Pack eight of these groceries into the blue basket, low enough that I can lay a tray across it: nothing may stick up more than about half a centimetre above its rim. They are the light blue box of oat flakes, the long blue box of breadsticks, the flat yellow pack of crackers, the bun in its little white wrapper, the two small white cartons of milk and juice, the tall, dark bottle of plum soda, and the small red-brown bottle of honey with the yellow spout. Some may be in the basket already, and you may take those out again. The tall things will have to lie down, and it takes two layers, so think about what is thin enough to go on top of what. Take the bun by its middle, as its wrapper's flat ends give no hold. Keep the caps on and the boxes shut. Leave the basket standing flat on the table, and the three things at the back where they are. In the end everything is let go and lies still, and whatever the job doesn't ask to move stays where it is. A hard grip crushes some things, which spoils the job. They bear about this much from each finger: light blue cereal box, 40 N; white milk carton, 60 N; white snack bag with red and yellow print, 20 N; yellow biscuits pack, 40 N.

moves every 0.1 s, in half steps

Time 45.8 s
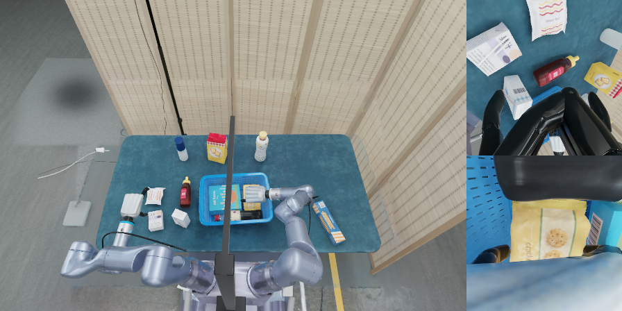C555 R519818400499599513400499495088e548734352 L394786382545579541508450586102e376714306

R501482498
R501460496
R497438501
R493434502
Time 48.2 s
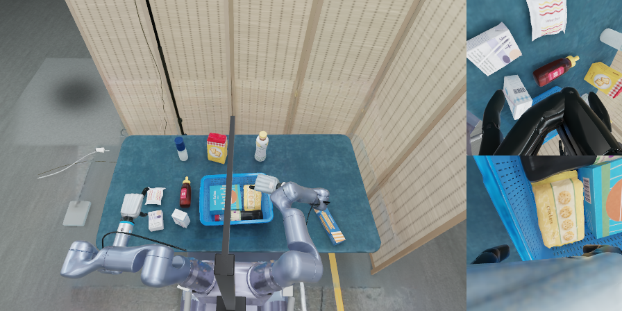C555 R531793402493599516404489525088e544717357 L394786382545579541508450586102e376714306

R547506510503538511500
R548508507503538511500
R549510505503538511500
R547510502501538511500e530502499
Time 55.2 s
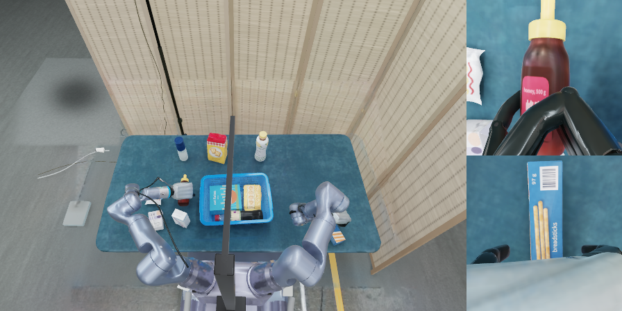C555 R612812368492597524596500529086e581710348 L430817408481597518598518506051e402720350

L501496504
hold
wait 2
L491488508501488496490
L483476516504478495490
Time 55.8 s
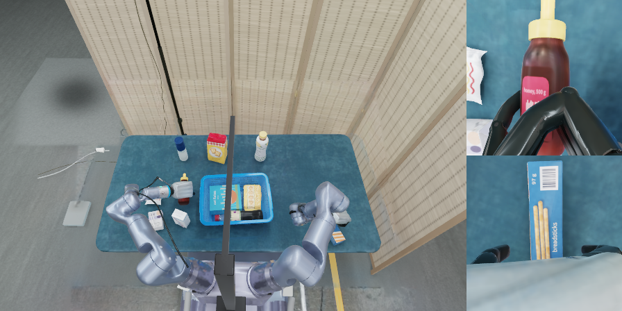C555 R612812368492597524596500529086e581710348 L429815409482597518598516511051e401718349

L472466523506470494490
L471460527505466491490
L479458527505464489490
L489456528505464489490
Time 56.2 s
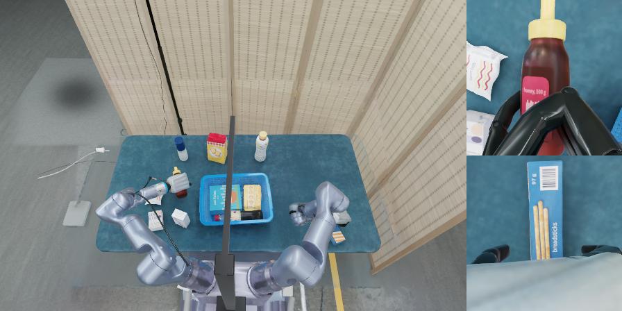C555 R612812368492597524596500529086e581710348 L425807415484597519593509535051e396710346

L505456525502464486490
L517454526503464484490
L538454526501466482490
L553456525500466481490
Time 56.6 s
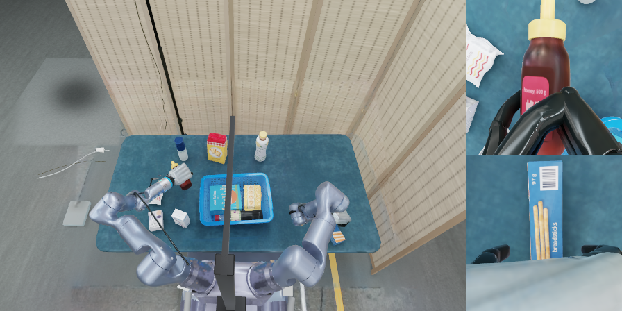C555 R612812368492597524596500529086e581710348 L430797421489598519582498557051e394705344

L566464518499470483490
L570474511496476484490
L571480507496478486490
L575482507497480489490
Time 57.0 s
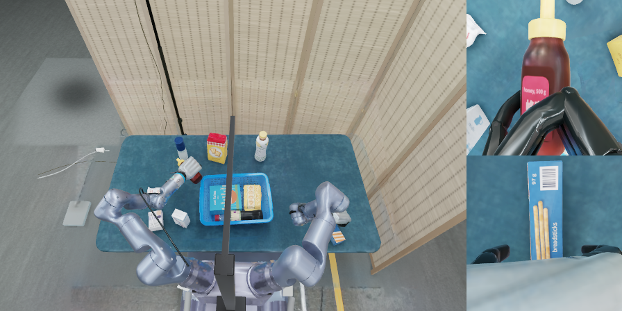C555 R612812368492597524596500529086e581710348 L443792425493598517570493571051e397704347

L580484506497480489490
L579486503498480493490
L548492500499488496490
L549498496499488497490
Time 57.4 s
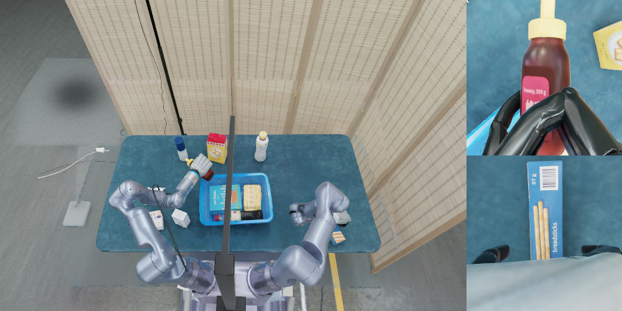C555 R612812368492597524596500529086e581710348 L455789426495599515561491579051e408704354

L558500495497482501490
L587498489496482499490
L583502484496478501490
L576504484495474503490
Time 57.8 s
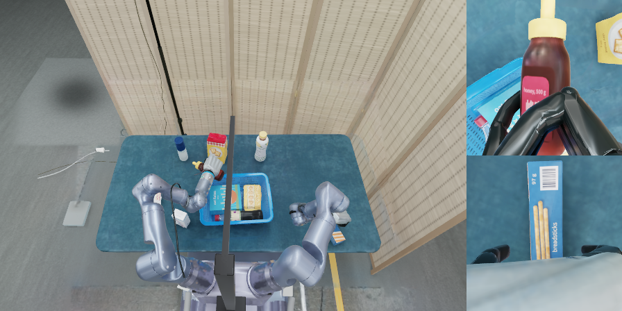C555 R612812368492597524596500529086e581710348 L469790423491599510547495588051e426707361

L564506484497478503490
L560512475496476505490
L556518467493470508490
L546512474494482505490
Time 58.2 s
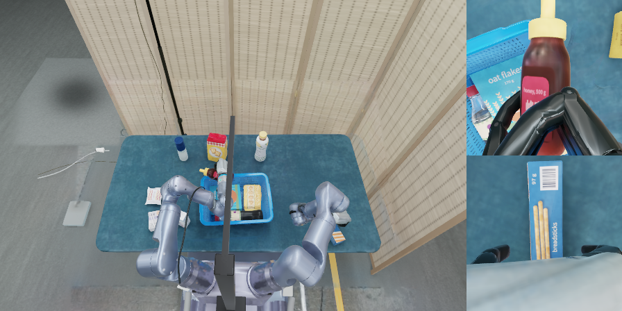C555 R612812368492597524596500529086e581710348 L478792419486599505531500595051e444711362

L535516467493482502490
L528522458491470508490
L529518467494482505490
L522520463493484502490
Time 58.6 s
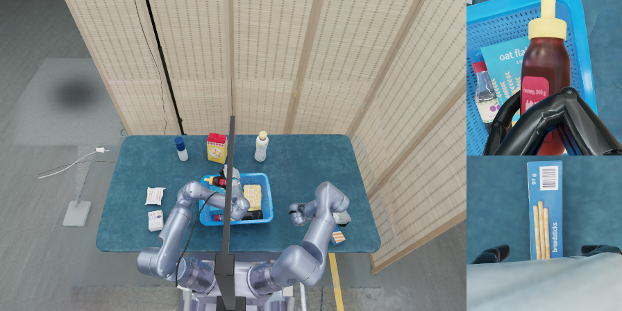C555 R612812368492597524596500529086e581710348 L486797411483599496517507598051e458716359

L510522455492474506490
L516520461492482504490
L511522457491484501490
L500522452491476503490
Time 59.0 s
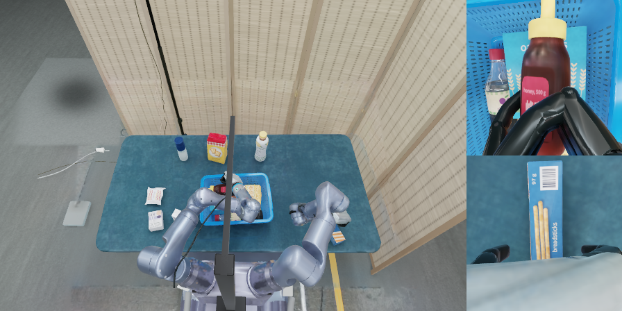C555 R612812368492597524596500529086e581710348 L487801401482597485498514599051e467721354

L504520461492484504490
L503524484497494501490
L499530496
L501532498
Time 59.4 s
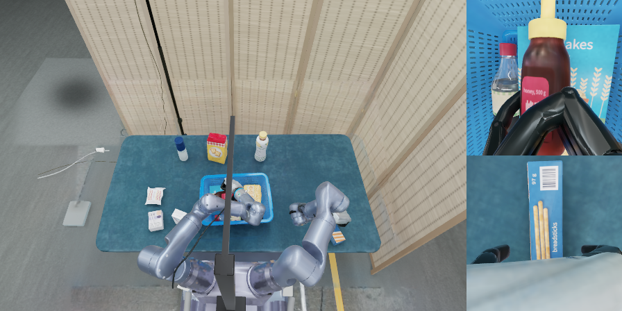C555 R612812368492597524596500529086e581710348 L487807396483597481492518598051e472725351

L501526504
L500512508502500501523e511502491
L500504506501500503523e509496497
L500496506502502501517
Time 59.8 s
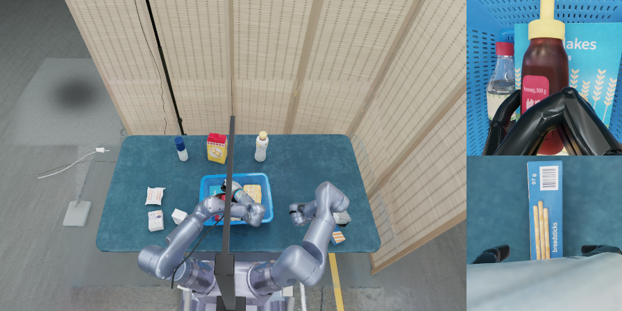C555 R612812368492597524596500529086e581710348 L487810396482597481491518598059e473726349

L501500504502502501506
hold
hold
hold
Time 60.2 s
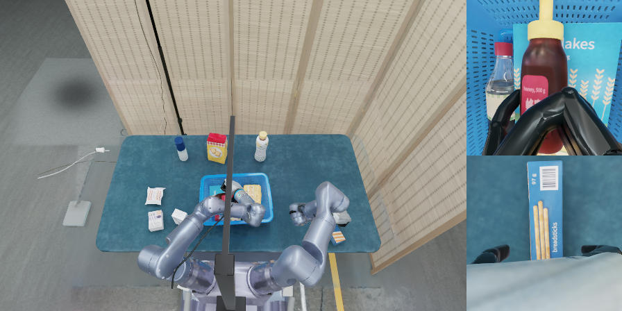C555 R612812368492597524596500529086e581710348 L487810397482597481491517598061e473726350

L503476503
L505454506
L506434508501500498511
L505432504500500500511
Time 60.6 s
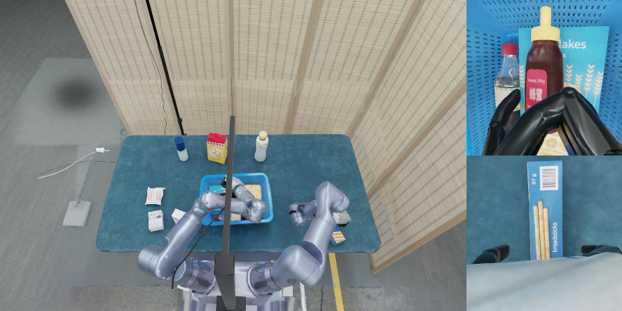C555 R612812368492597524596500529086e581710348 L488802398482597482492517598064e472721352

L504432501500500500527
L503438499501500498525
L501464498500500500513
L501488498500498500505
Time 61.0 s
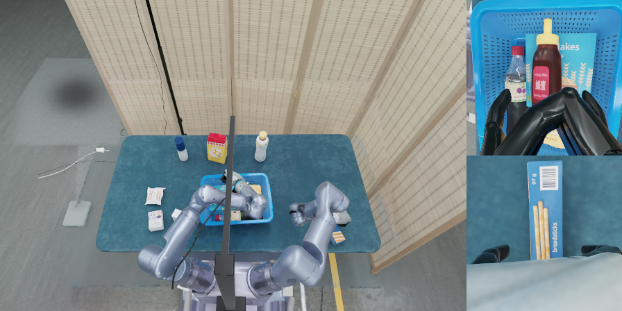C555 R612812368492597524596500529086e581710348 L488790398482597482492516598089e470713354

L503500497
hold
hold
L501502496
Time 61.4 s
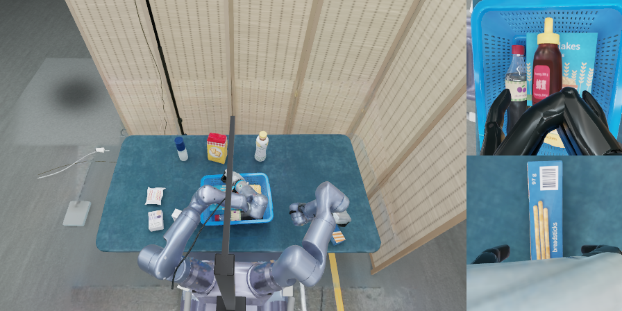C555 R612812368492597524596500529086e581710348 L488790398482597482492517598090e470713354

hold
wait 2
L475506513503498497500
L450512526506498494500
L431510533510498495500
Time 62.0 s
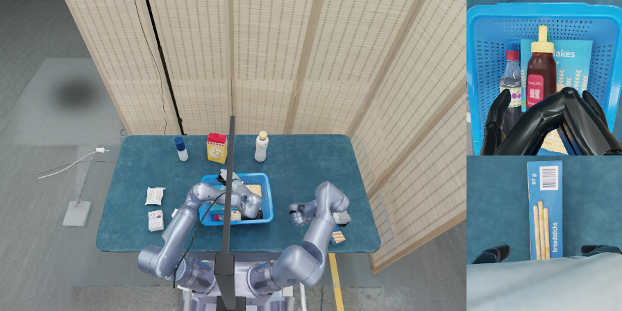C555 R612812368492597524596500529086e581710348 L484792400485598484491515598090e466713356

L430510531511498493500
L430508529510496495500
L429506526510498495505
L430506522511500493505
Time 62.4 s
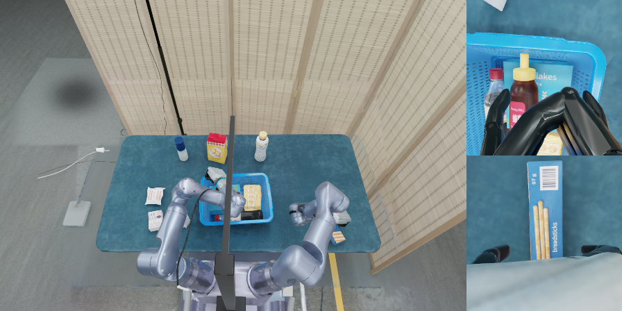C555 R612812368492597524596500529086e581710348 L468794406491599492490507599091e451713361

L425506521511498493500
L454504513507498498500
L455504509505500497505
L442506511509500492505
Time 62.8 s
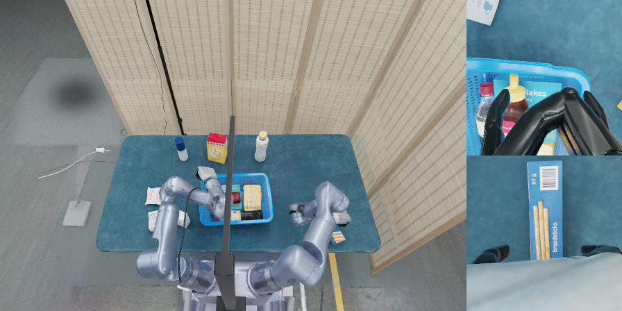C555 R612812368492597524596500529086e581710348 L460794409495600497489502599092e442713362

L419506513510498495500
L454504507
L456506501504500495500e450506493
L442508499507500490500e430506489
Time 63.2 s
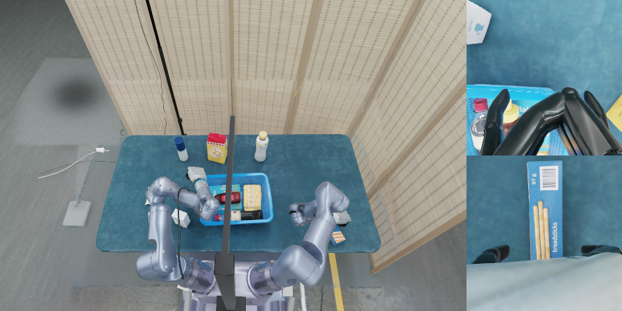C555 R612812368492597524596500529086e581710348 L447796410501600503488497599093e429713362

L419510498507498492500
L453506498
L456508493504500495505
L445512487505500491505
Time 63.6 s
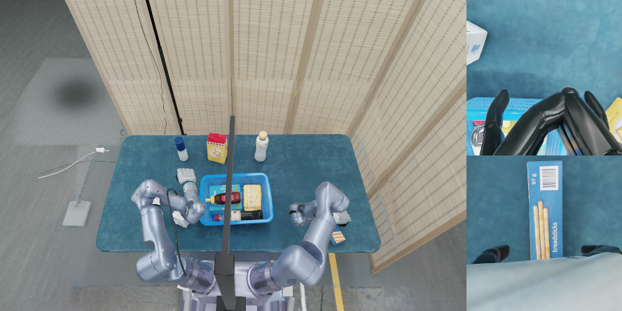C555 R612812368492597524596500529086e581710348 L436797410506600507487493599094e418713359

L419516483502498492500
L455508490
L457510483501500496500
L451514476503500490500
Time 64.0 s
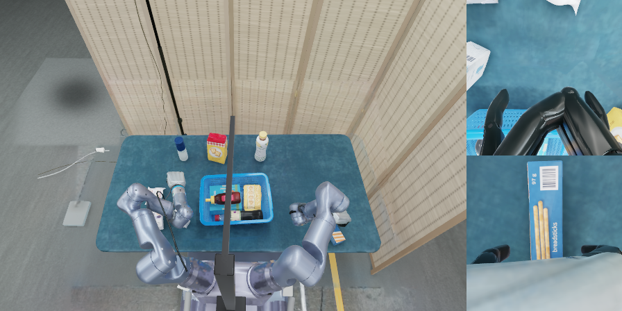C555 R612812368492597524596500529086e581710348 L425800407512599510486492599094e408713354

L426520469501498490500
L456512480
L460512473499500496500
L458516466499500489500
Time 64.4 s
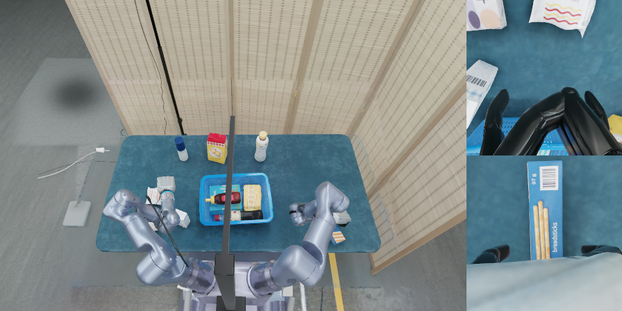C555 R612812368492597524596500529086e581710348 L415802402518598511485492599094e399712348

L436524455497496491500
L463514472
L468516467497500495500
L463518457499500489500
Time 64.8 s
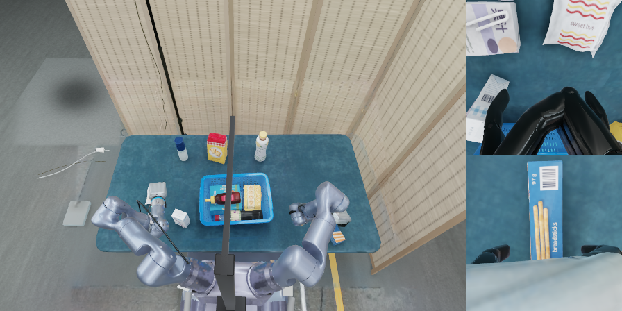C555 R612812368492597524596500529086e581710348 L407806395524597511483493598094e391712341

L444526443497498491500
L467516465497500495500
L473514465497498495500
L473514458497498491500
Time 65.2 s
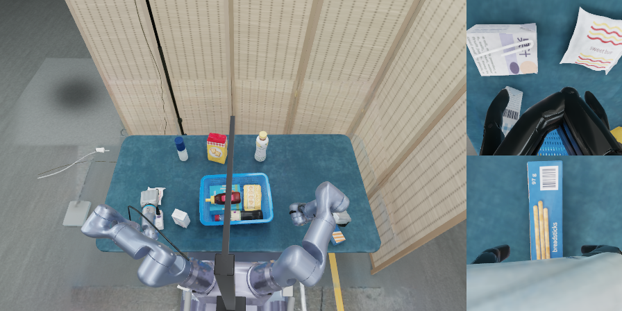C555 R612812368492597524596500529086e581710348 L401808389529595510482495598094e386711335

L465520451496498492500
L471514464497498495500
L484510476
L488508479499500497500
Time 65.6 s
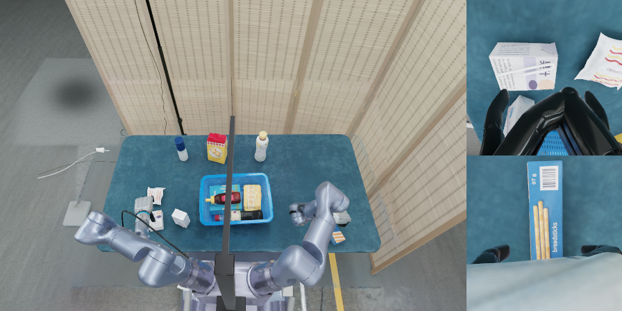C555 R612812368492597524596500529086e581710348 L396812381533594509480498598094e383711329

L489506480
L486508477496500499500
L491506482
L490506484499498497500
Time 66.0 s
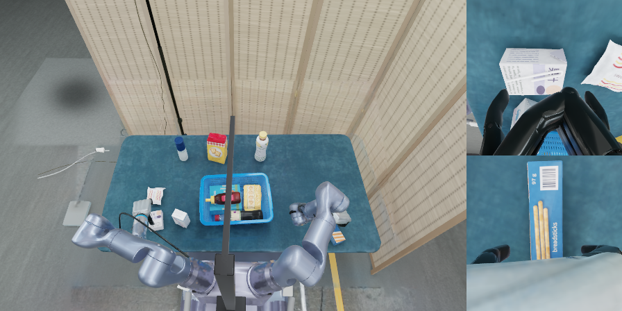C555 R612812368492597524596500529086e581710348 L394813378535593508479499598094e381711327

L490506484
L491506482
L494504486499500497500
L497502491
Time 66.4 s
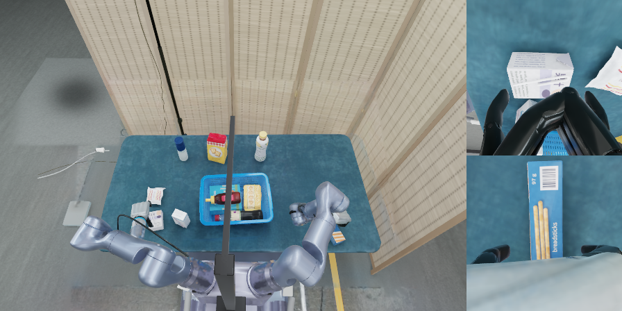C555 R612812368492597524596500529086e581710348 L393814375537593508478500598094e381711325

L495502494
L497502497
L499502497
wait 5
L499514497
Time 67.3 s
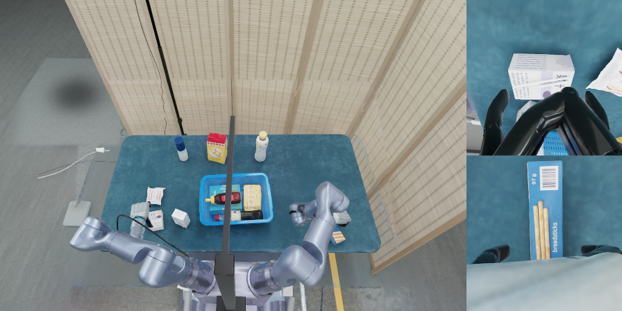C555 R612812368492597524596500529086e581710348 L392814375537593508479500598094e381712325

L499530497
L503538497
L504538499
L503536499
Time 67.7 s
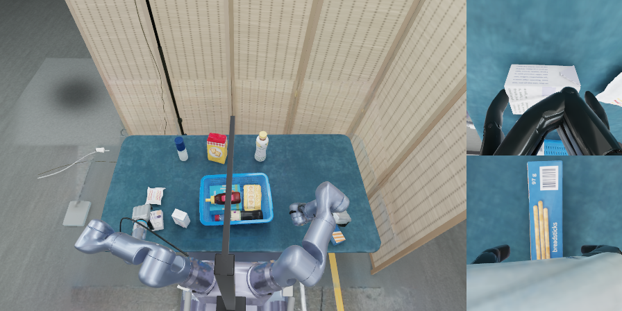C555 R612812368492597524596500529086e581710348 L392821375537593508479500598095e381718324

L501536498
L503522499500500500460
L503508499500500500460
L499500502500500500460
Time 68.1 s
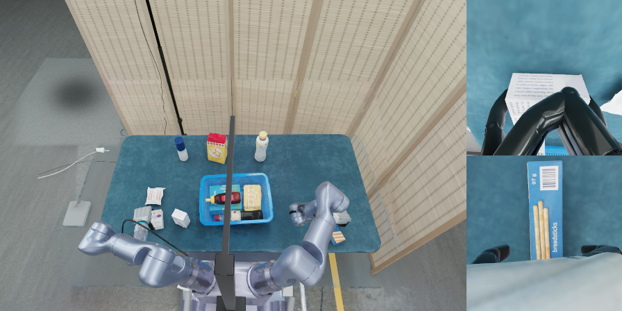C555 R612812368492597524596500529086e581710348 L393825374537593508479500598085e382722324

L499500502500500500460
L500500500500500500460
L502482501
L501466503
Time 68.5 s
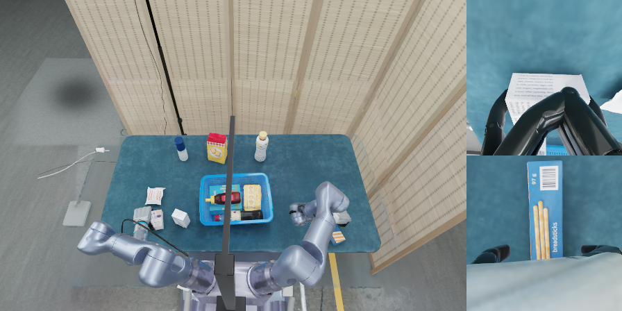C555 R612812368492597524596500529086e581710348 L393824374537593507479501598085e382721324

L498454506
L496452505
L498470506
L500488506
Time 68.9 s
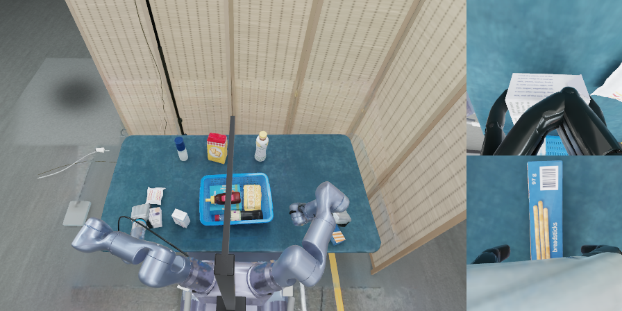C555 R612812368492597524596500529086e581710348 L392817374537593507479501598085e381714324

L501494504
L501494504
L501494504
L501496504
L501496504
L501498503
hold
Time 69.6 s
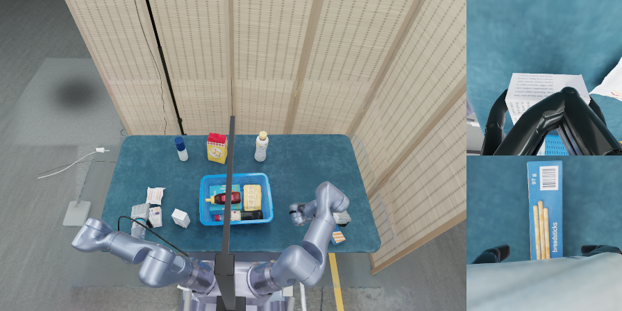C555 R612812368492597524596500529086e581710348 L393816374536593508478500598085e381713325

hold
hold
L512480523502502501490
L521460546506502502490
L535444569510502501490
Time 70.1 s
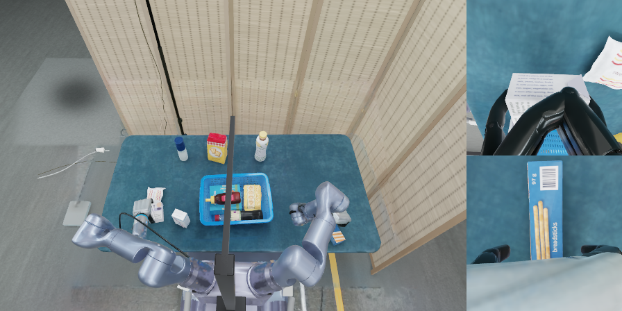C555 R612812368492597524596500529086e581710348 L396811380536593510480498598085e382711328

L544442574508500500490
L548452567508500500490
L546462556508502500490
L542472547
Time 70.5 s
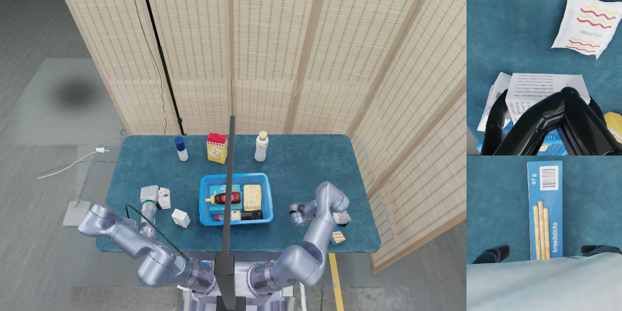C555 R612812368492597524596500529086e581710348 L405802393535593514481492598085e386707335

L528482530
L533482529504500499490
L541482531504500499490
L560474544507502498490
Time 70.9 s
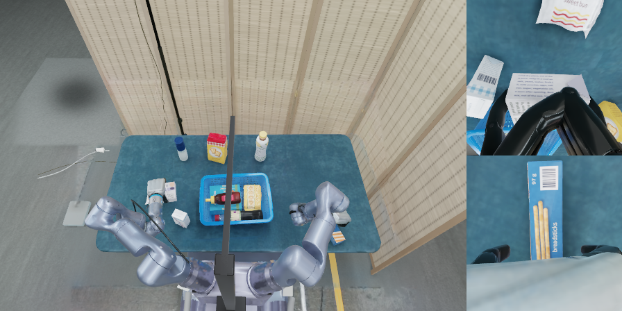C555 R612812368492597524596500529086e581710348 L413798400535592517481489598085e390707340

L536486526
L537488522503502499490
L547488525502502501490
L566480537505504497490
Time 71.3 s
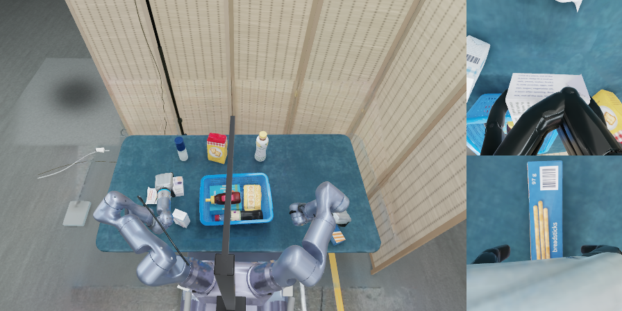C555 R612812368492597524596500529086e581710348 L422794406536592518483487598085e395707345

L541490523
L538490518
L550490522
L571484528503502499490
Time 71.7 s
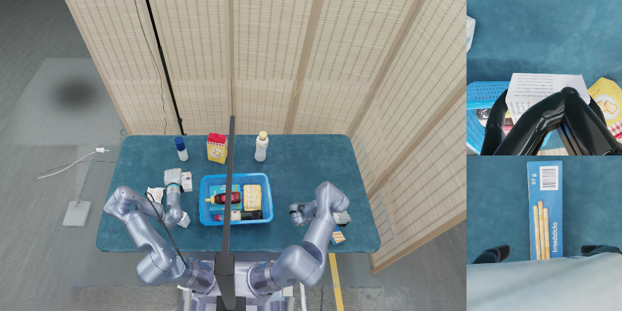C555 R612812368492597524596500529086e581710348 L433792410536591519484486598085e401708350

L541492517
L542494513503502499490
L552492516
L574488519
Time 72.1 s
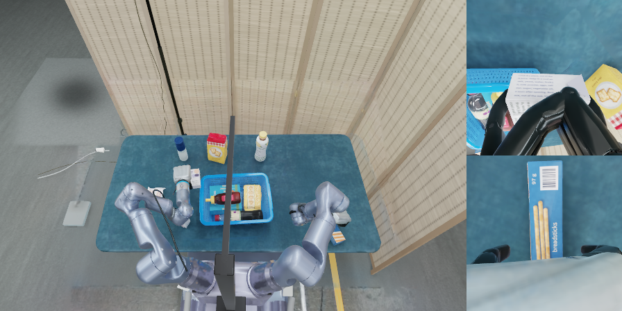C555 R612812368492597524596500529086e581710348 L443790414537591519485485598085e409710355

L545494512
L544496507500502500490
L553496510
L576492511499504497490
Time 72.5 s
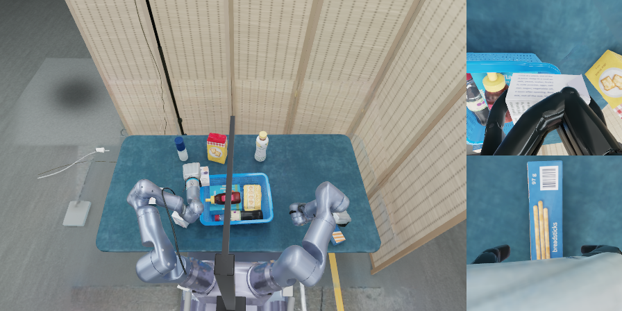C555 R612812368492597524596500529086e581710348 L455789416537591519486485598085e417712359

L546496506
L544496505
L558498503497500501490
L579496503496504499490
